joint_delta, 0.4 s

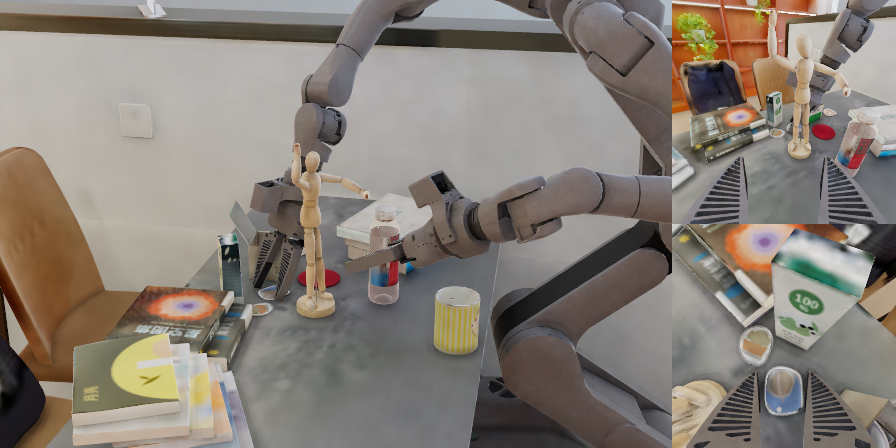R joints 49 5 -142 -67 140 -26 -10, 578 99 18, 28 25 -93, 66 -75 0, 63. L joints 103 34 -49 -131 -32 26 -54, 373 315 185, 66 -56 -50, -64 -77 1, 99. Camera 363 1788 845, 5 -92 -38, -100 -5 0

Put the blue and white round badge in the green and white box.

R502497500495495500503479 L500500500500500500500501
